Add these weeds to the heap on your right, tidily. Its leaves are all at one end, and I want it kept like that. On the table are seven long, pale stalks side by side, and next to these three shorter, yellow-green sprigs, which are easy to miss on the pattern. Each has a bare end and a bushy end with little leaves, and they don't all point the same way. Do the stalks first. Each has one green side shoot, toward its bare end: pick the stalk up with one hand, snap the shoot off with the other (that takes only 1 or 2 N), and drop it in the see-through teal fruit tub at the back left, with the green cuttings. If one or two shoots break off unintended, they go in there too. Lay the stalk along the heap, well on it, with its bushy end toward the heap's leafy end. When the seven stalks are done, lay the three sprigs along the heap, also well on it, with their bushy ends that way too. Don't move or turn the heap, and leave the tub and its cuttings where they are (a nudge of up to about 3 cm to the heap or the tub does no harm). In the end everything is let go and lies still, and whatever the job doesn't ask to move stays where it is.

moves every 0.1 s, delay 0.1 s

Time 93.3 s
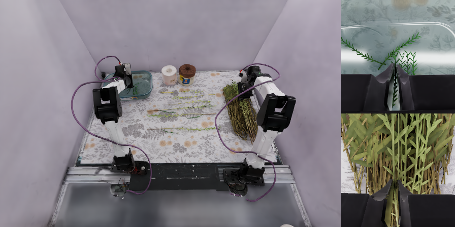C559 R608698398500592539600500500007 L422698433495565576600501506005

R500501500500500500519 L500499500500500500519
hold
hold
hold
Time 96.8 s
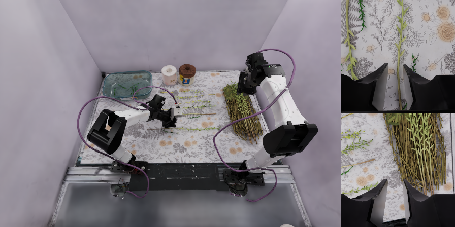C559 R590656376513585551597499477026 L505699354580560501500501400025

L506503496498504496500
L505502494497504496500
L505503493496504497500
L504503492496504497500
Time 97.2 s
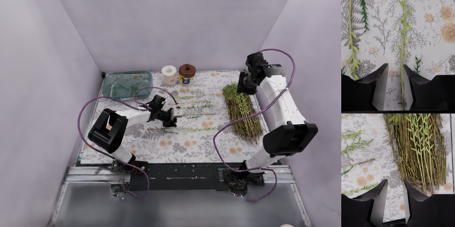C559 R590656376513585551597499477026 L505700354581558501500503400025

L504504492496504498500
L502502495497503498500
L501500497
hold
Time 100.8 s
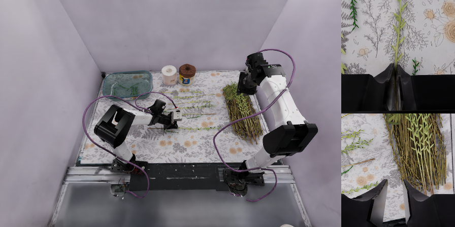C559 R590656376513585550597499477026 L507708353584555500500500400006

L498503499499500501495
L498492499
L498481499
L499460499500496501495
L500440500500493501495
R490502498 L505424505502480498495
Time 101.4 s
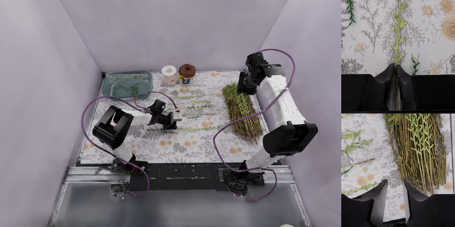C559 R590656376513585550597499477026 L505706351581559500502497400006

R479504495499501501500 L511416509504469495495
R461509490497503501500 L516424506503459494495
R450513486495505501500 L519432505502453494495
R439518482493509500500 L524444505501448493495
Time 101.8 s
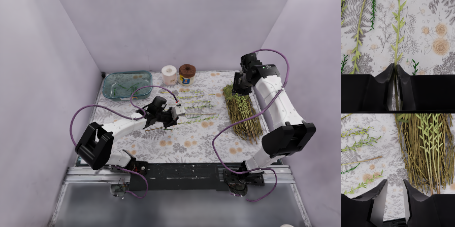C559 R581656375510586551598501480026 L506688350576561522526503403006

R434523481491512500500 L527448508501445493495
R434527485490515500500 L533451511504445491495
R438531489489516499500 L535454512506445489495
R450531493491515498500 L534466511506450489495
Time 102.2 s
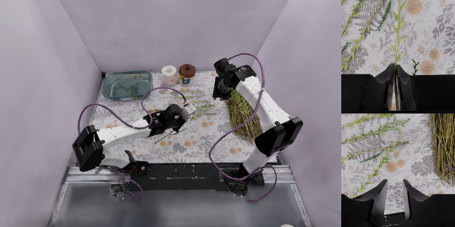C559 R556659370507589545598503478026 L514681346557564551563506422005

R459528495493513497500 L530474508505454489495
R473523497495511496500 L526475508505463488495
R481519500497509496500 L525474507506470487495
R494515501498507495500 L518473507505479487495
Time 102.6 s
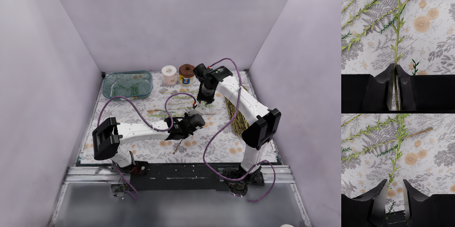C559 R540665369509591540596503471026 L523681345533562571586511450005

R502513501498505495500 L513474506504487488495
R507511501498504494500 L509474506503492488495
R508510501498503494500 L510474505503495488495
R508510502498503494500 L512474505503497488495
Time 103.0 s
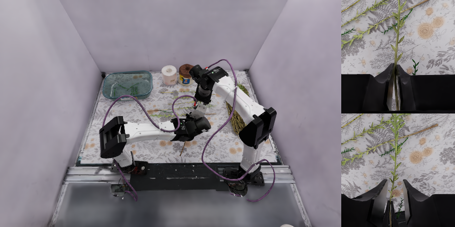C559 R537666368510591539595504468026 L524681346525560576591511461005

R508511501498503494500 L513474504503498489495
R506511501498502495500 L513476504502498489495
R505507500499501497500 L511479503502499491495
R503503500 L507486501501500493495
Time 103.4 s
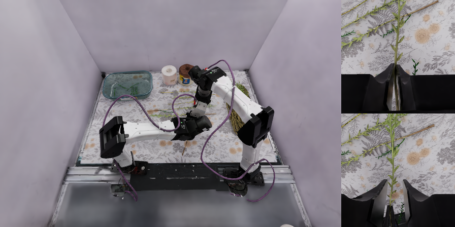C559 R538668369514591538594500466026 L526677346526558577593507464005

R502502499 L503491500501500496495
R502502499 L501495500
R501502499
hold
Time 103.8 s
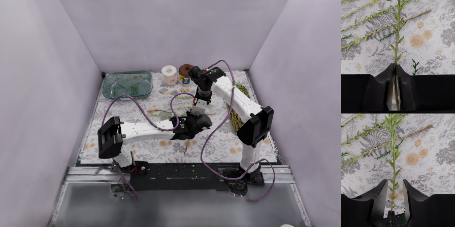C559 R539668369515591538594499466026 L527674347529555578593502464005

L500503500
L500502500
L500502500
L500503500
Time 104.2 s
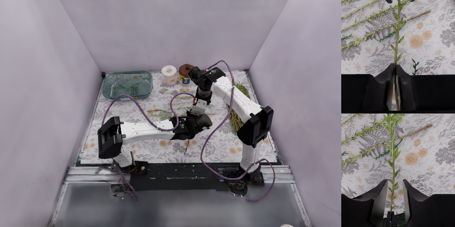C559 R539669369515591537594498466026 L527674347529555578593502464005

L500503499
L500502500
L500502500
L500502500
L500502500
L500502499
L500502500
L500502500
R499506501 L500502500
R498514502500498500500 L500502500
R498519501 L500502500
R498519502 L500502500
R497511503 L500502500
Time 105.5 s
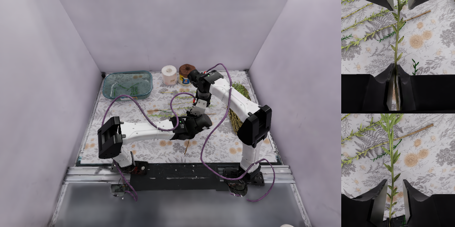C559 R539675368517592535594496466026 L527674347529555578593502464005

R497504504503499502500 L500502500
R496496504503499503500
R498494502503499502500
R499493500
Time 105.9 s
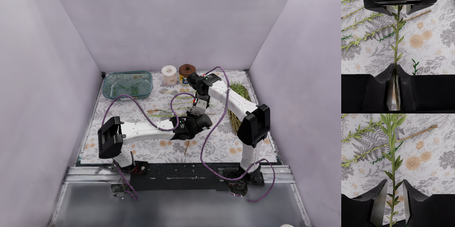C559 R539678369516592536594496467026 L527674347529555578593502464005

R499493499
R500493499
R500493500
R500494499
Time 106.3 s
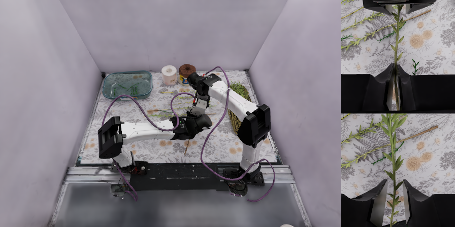C559 R539678369516592537594497467026 L527674347529555578593502464005

R500496499
hold
hold
hold
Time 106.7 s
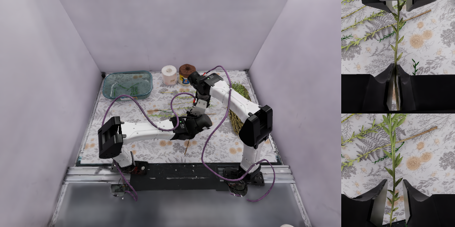C559 R539676369515591538594498467026 L527674347529555578593502464005

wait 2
R499501500499500500474
R499501500499500500474
R499501500500500500483
R500501500499500500495
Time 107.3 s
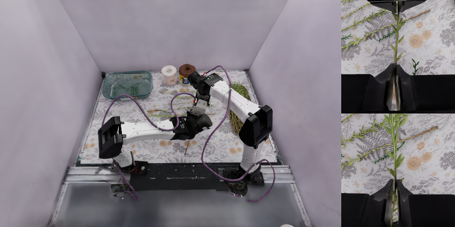C559 R539676369514591538595499467007 L527674347529556578593502464005

R500501500499500500495
R500501500499500500495
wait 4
L499500500500500501518
L499500500500500501518
L499500500500500501516
hold
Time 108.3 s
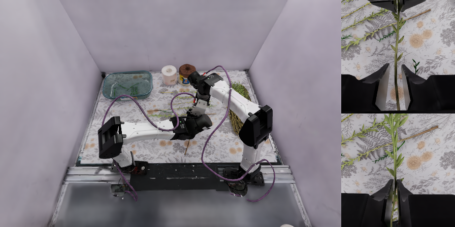C559 R539676369514592538595499468007 L527674347529556578593502464022

R500502501
hold
hold
L503491497500501499500
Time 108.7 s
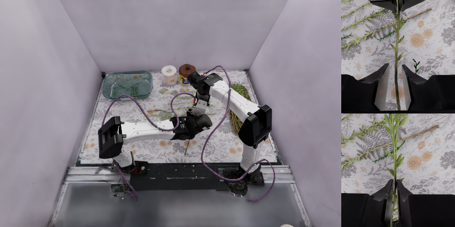C559 R538677369514592537595499468007 L527675347529556578593503464022

L504483494500502499500
L510484484500504499500
L515489474499506500500
L514497471499506501500
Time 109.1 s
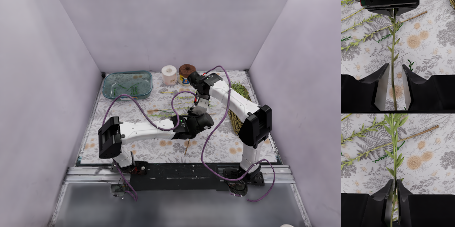C559 R538677369514592537595499468007 L529671345531556577592502462022

L511501475499504501500
L505503486
L501502494
hold
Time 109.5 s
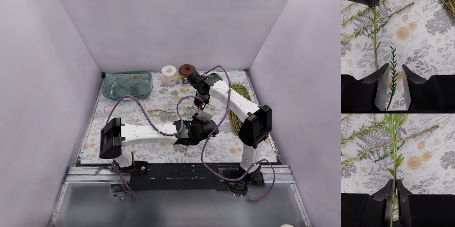C559 R538677369514592537595499468007 L533670337535557575589504456022

hold
hold
hold
hold
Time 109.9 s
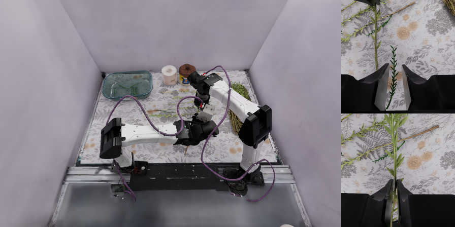C559 R538677369514592537595499468007 L533670337534557575590503457022

hold
hold
hold
L500502504
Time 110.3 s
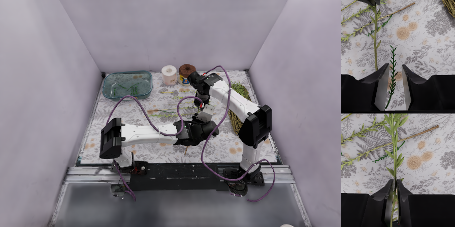C559 R538677369514592537595499468007 L533670337534556575590502457022

L500504509500499500500
L500507509
L501510507
L500513506
L499517506
L497519506
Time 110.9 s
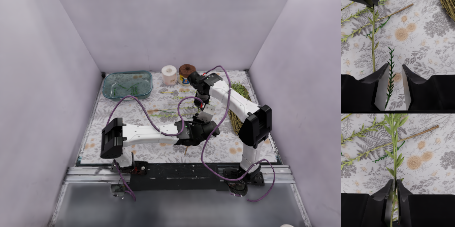C559 R538677369514592537595499468007 L534671338535556575590501457022

L496520505
L496515505
L496512505
L496510505
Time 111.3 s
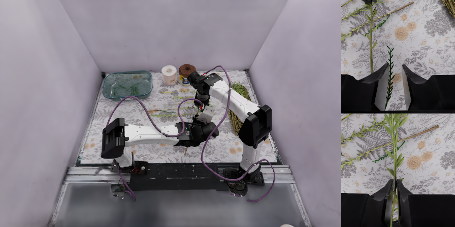C559 R538677369514592537595499468007 L534673338535556575590501457022

L496510505
L495510505
L495510505
L496509505
L498506503
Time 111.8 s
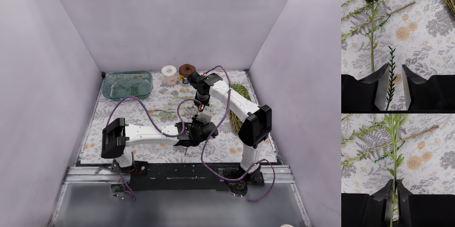C559 R538677369514592537595498468007 L533675338534556576591502458022

L500503501
hold
hold
hold
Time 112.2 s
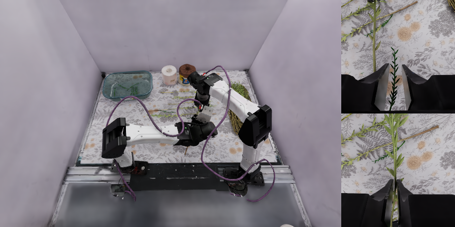C559 R538677369514592537595498468007 L533676339533556576591502458022

hold
hold
hold
hold
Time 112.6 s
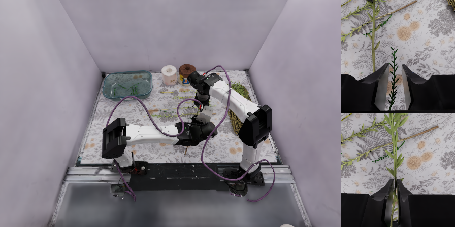C559 R539677369514592537595498468007 L533676339534556575591502458022

hold
L499499500500500500477
L499499500500500500477
L499500500500500500486
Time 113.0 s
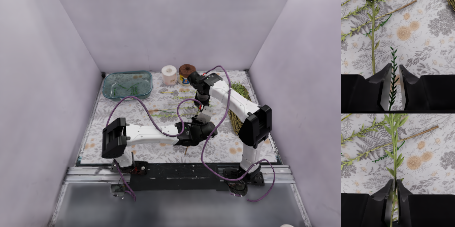C559 R539677369514592537595498468007 L533676339534556575591502458009

hold
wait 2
L506499495500508499496
L512499490500517499496
L517498483500523499496
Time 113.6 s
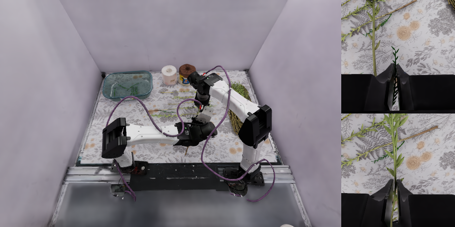C559 R539677369514592537595498468007 L533677339535556575590503456004

L522494478500526498496
L523492473499518498496
L522490470499509498496
L517478471499499497496
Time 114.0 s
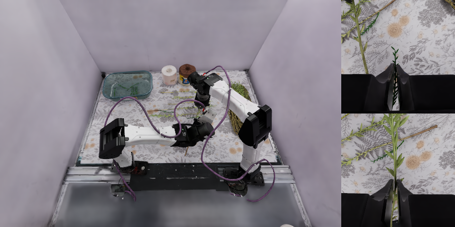C559 R539677369515592537595498468007 L536678336546557568581504442005

L513466473499492497496
L498449482500484497496
L481441486501480498496
L450457501501478501496
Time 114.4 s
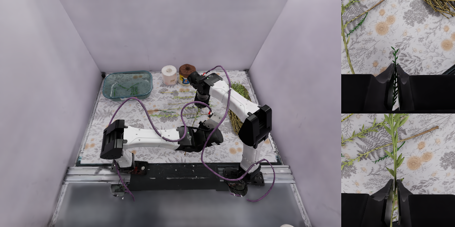C559 R538677369514592538595499468007 L541669327546557568583500444005

L424476515501479503496
R510500505 L408491534500481504496
R518500512500498500495 L405493547501484502496
R534500524500496500495 L415494557501487500496
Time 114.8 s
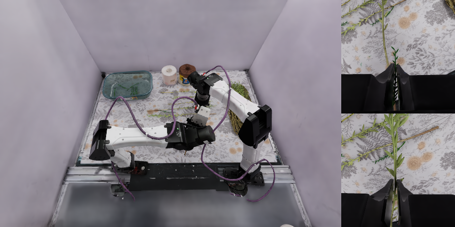C559 R539677370514592538595499468007 L522662331532559574591501459005

R547501533500493500495 L426499556500492500496
R558501540499488500495 L438502557499495500496
R563502542499484500495 L446502558499498500496
R565503542499480501495 L451502560500499499496
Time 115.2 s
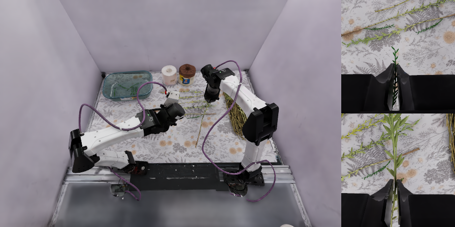C559 R556676380514591539595498468007 L494663351517560578597502477005

R565505542499477501495 L453501561500501499496
R566506536498476501495 L455500562501501498496
R566506532498475501495 L456498564502502498496
R562509523499477501495 L457501567501502499496
